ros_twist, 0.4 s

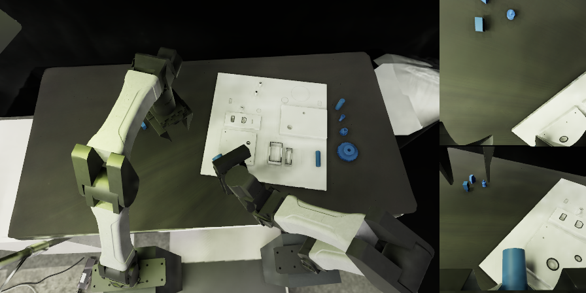R 253 -39 51, 78 36 -51, 43 -90 0, 30. L 356 87 126, 3 2 -100, 53 -85 0, 56. Camera -20 -8 877, 40 -2 -92, -9 -100 -1

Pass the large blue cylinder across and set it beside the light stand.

right_twist: {linear: {x: 0.034, y: 0.107, z: 0.001}, angular: {x: 0.01, y: -0.11, z: 0.24}}
right_gripper: {position: 0.000}
left_twist: {linear: {x: -0.026, y: -0.022, z: -0.007}, angular: {x: 0.01, y: -0.01, z: 0.00}}
left_gripper: {position: 0.055}
